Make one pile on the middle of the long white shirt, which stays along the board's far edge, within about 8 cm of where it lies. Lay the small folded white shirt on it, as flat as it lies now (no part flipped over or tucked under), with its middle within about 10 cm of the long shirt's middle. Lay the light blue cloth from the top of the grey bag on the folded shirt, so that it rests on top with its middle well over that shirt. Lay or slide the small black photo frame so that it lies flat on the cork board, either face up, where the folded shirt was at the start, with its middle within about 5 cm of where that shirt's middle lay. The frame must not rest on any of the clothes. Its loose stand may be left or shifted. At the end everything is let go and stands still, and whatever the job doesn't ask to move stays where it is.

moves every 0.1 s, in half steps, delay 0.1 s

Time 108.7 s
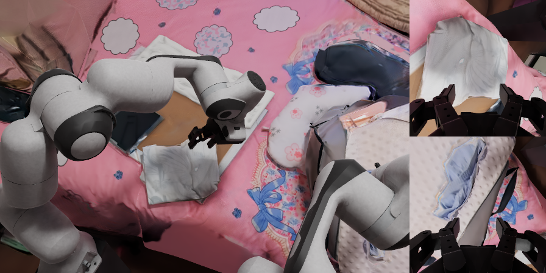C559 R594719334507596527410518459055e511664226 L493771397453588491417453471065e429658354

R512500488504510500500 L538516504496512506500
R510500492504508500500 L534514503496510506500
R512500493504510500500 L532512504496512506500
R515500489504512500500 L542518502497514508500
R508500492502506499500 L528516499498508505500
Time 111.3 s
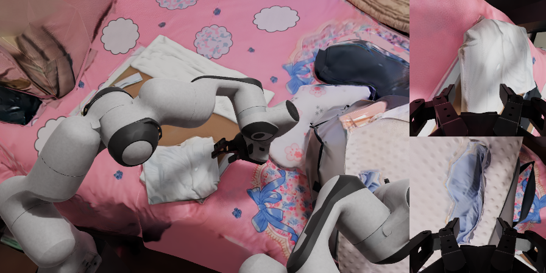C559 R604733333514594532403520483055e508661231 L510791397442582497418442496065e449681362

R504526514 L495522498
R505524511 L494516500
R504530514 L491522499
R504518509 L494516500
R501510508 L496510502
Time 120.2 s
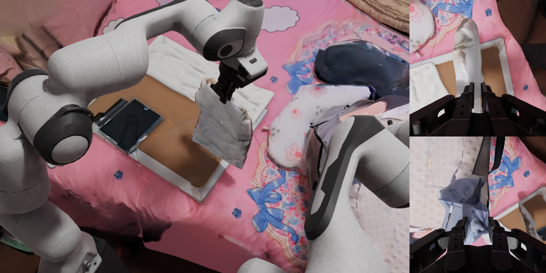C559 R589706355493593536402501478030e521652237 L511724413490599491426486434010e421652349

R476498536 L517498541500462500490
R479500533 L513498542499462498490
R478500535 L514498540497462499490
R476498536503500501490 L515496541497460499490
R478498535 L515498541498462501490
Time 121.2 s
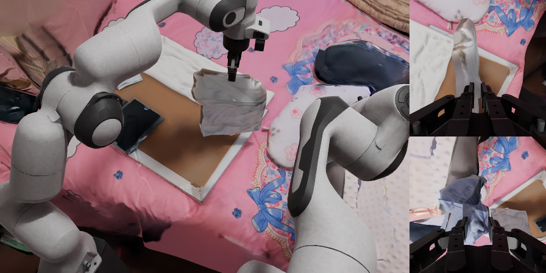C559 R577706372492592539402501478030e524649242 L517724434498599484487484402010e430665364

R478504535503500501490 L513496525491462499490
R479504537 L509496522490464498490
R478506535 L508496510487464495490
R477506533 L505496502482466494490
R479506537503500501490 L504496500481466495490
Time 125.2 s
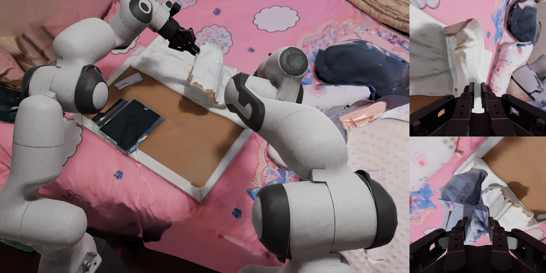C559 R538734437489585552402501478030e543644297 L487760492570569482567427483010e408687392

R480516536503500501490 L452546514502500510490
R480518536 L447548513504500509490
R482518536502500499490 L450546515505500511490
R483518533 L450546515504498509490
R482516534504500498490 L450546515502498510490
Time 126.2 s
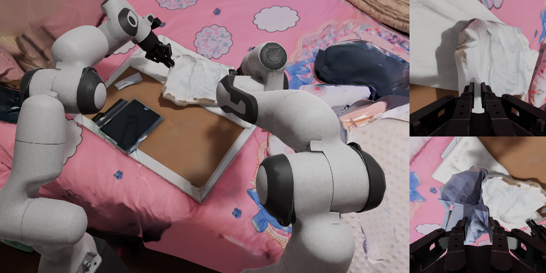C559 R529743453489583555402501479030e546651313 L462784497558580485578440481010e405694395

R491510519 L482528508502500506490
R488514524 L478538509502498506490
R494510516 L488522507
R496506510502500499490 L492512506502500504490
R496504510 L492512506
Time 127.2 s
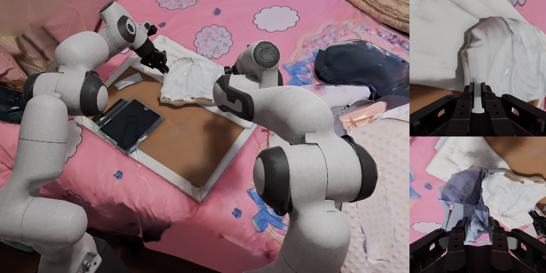C559 R526745459489582556402501479030e546655319 L456795499554583486581444480010e404699397

R495506509 L493510503
R498504505 L494506502
L497502503
hold
hold
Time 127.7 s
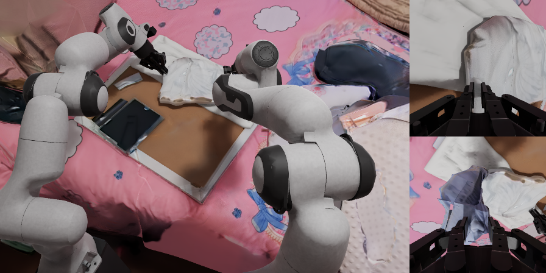C559 R525746460489582556402501479030e546655320 L455796499554583487581445480010e404699397

hold
hold
hold
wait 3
R478508514503500501490 L500500500498500501540
R454516526505500502490 L500500500498500501540
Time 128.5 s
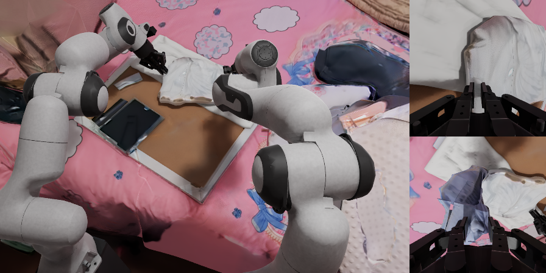C559 R525746460489582556402501479030e545656321 L455796500553584487581445480011e404699397

R438522534505500502490 L482478503500500500539
R445520534504500500490 L462458507500500500530
R451514533506500500490 L451446492493492505521
R447514533507500501490 L453454476486484508512
R446520531 L466472460483476511500
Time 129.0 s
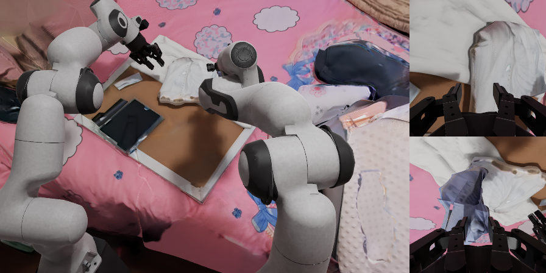C559 R510751468488580559402501478030e539662328 L447788500552584487583446486049e402694396

R449518534504500500490 L466478456482472514500
R447514535504500500490 L460486452482470514500
R445516534505502502490 L458492451482470514500
R447518533507502501490 L453504450481470512500
R449518534506500500490 L451510451481470512500
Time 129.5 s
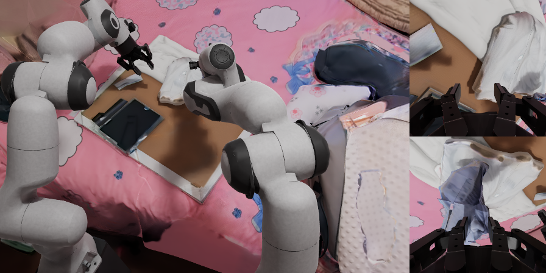C559 R495756476487577562402501479030e531671335 L437784489546588485589457517050e402680389

R454524536504500500490 L451514451481470512500
R461528540505500502490 L453514450482470514500
R472536542507502501490 L452512448482470514500
R478540540507500501490 L452512448482470514500
R486540538 L451512449479472513500
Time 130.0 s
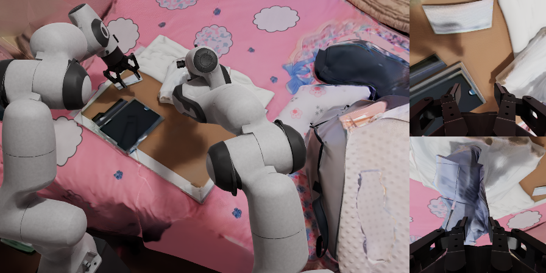C559 R485764484486574566402501478030e524683342 L424787477540590482583472548050e401672384

R492540538505500502490e481562523 L451514449479472513500
R496538536e482560520 L457512453481474512500
R493534529 L463508459487478510500
R495526524503500501490 L472504468489482509500
R504510516 L484504483494490507500
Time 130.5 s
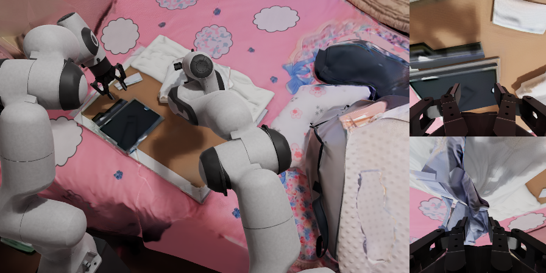C559 R482774492486572568402501478030e520697347 L413790466536591477571489570050e401668380

R501512513 L489504485495494504500
R500512511503500501490 L489504483493492505500
R501514513 L483504481493492505500
R502514510 L487500484495494504500
R502508510 L492500486494494502500
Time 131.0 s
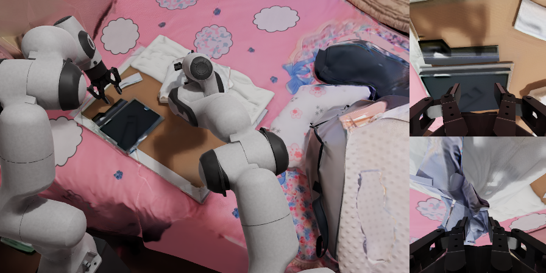C559 R482777495485570570402501478030e520703349 L409791463534591476566496575050e400667379

R502508510 L490502487494494502500
R502510510 L488502488494494502500
R502510510503502501490 L490502487495494504500
R502506506 L496500491
L500500496
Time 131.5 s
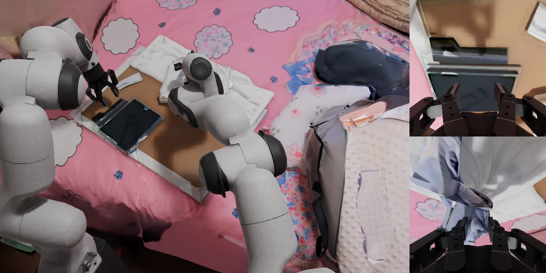C559 R481779497486570570402502479030e520707350 L407792460533591474561500579050e400666379

L501500497
R504498500
R504498500
hold
hold
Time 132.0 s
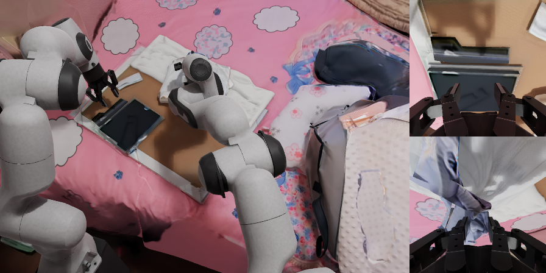C559 R482779497486569571402501479030e520708350 L407792460533591474561500579050e400666379

hold
hold
hold
R500500500500500500540 L495520504511502511500
R500500500500500500540 L490540506523504523500
R502476484500500500540 L492552501525504529500
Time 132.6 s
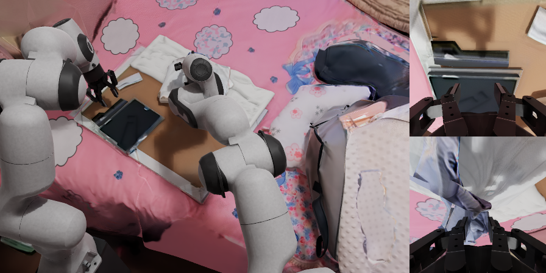C559 R482779497486569571402501479034e520706350 L405794461528594478562500578050e401666378

R507450469500500500537 L493548499522504528500
R506452467497500499529 L491528504516502517500
R510456468497500499520 L491528504515502515500
R514460470497500499512 L488534503517502519500
R512458471 L490534502515502520500
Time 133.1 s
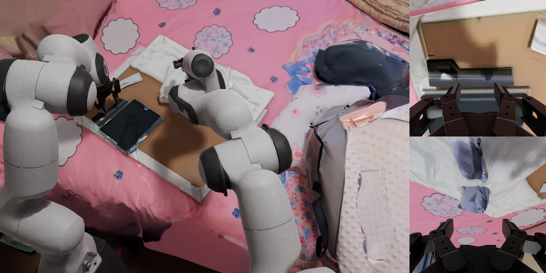C559 R483769491486570570402501479074e521693346 L404804462509599495565498576050e408665376

R518450471493500499500 L501526497506500510500
R522454469488500498500 L499512503
R531446465486500497500 L494512502
R520458476490500498500 L500514500
R516464476490500498500 L509510496
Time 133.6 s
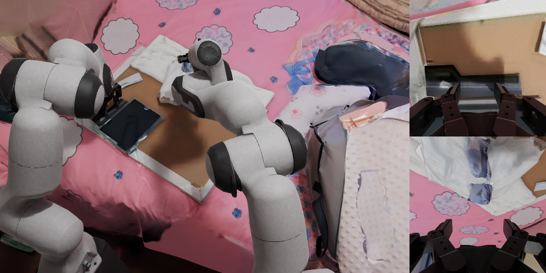C559 R489755484487575565402501479075e525678339 L403809461502600500565499576050e412667376

R520464476490500498500 L514502492
R532442467488500496500 L516500487
R522452476491500499500 L513498490
R518464475491500499500 L517500484
R520466476490500498500 L524500479
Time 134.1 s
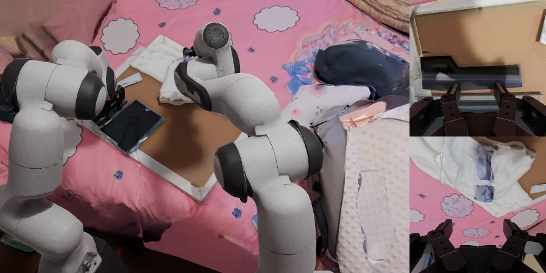C559 R494744477488580559402501479075e529668332 L407809459502600500565499576050e413666376

R532442467486500497500 L533502471
R522450476488500498500 L523500482
R507488491 L529500475
R498514505 L539498464
R498508505 L557500450
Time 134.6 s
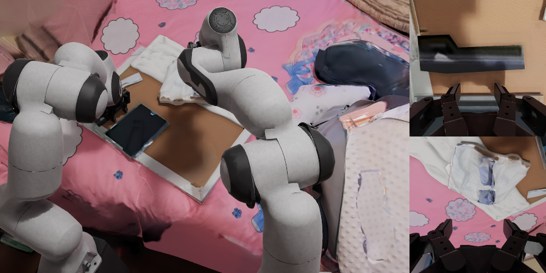C559 R498736472489584552402501478075e531662328 L413809453502600500565499576050e415664372

R503496503 L557500450
R503496501 L549500456
L551498455
L552498452
L553500452
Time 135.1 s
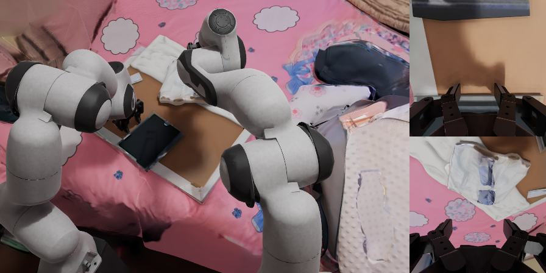C559 R498736473489584553402501478075e531663328 L428809441502600500565499576050e419660366

L551500455
L551498457
L551498455
L552498454
L552500454
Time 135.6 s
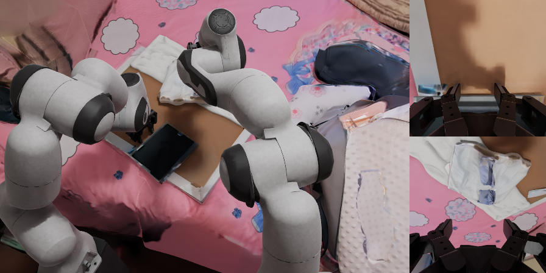C559 R498736473489584553402501478075e531663328 L441809429502600500565499576050e423658359

L552500454
L551498455
L552498454
L540498466
L529500475
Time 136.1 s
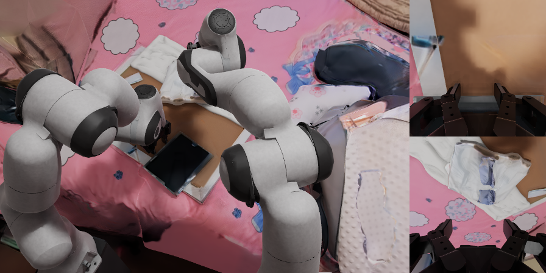C559 R498736473489584553402501478075e531663328 L454808417502600500565499576050e426656353

L501482497
L485462511
L477440518
L478432516
L486446508
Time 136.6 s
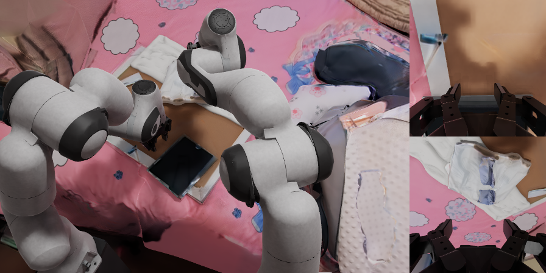C559 R498736473489584553402501478075e531663328 L454800418503600500565498576050e422652349

L486446508
L484446509
L485440511
L490462506
L491474504
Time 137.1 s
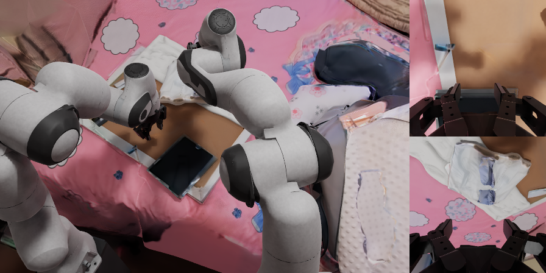C559 R498736473489584553402501478075e531663328 L451785421503600500565498576050e411646342

L495478504
L494468507
L492472506
L493482503
L494486502
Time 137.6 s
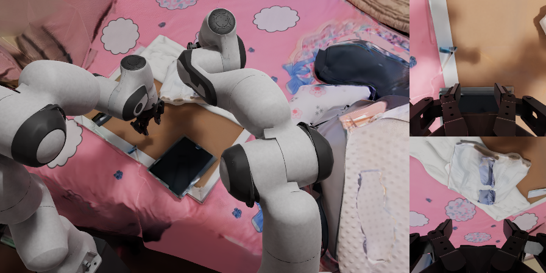C559 R498736473489584553402501478075e531663328 L449779422503600500565498576050e406644340

L495486504
L495484504
L495484504
L494488502
L496494502
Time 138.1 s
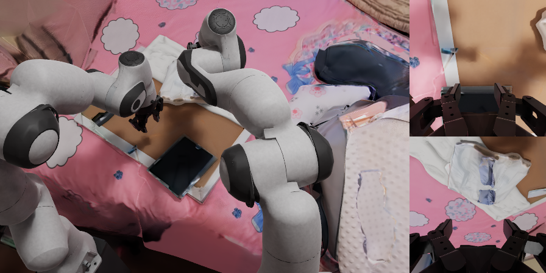C559 R498736473489584553402501478075e531663328 L449776422503600500565498576050e403643339

hold
hold
hold
hold
hold
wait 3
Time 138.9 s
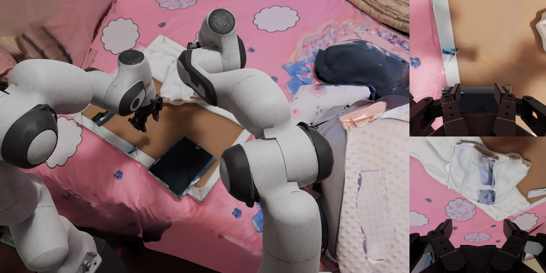C559 R498736473489584553402501478075e531663328 L448775422502600500565499576050e403643338

hold
hold
hold
hold
hold
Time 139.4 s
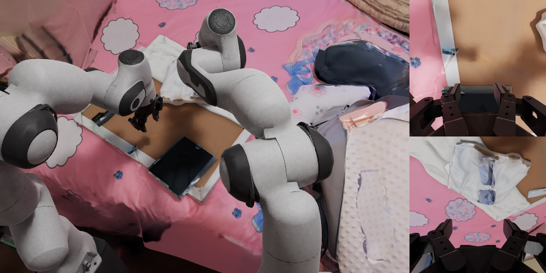C559 R498736473489584553402501478075e531663328 L448775422502600500565499576050e403643338

done
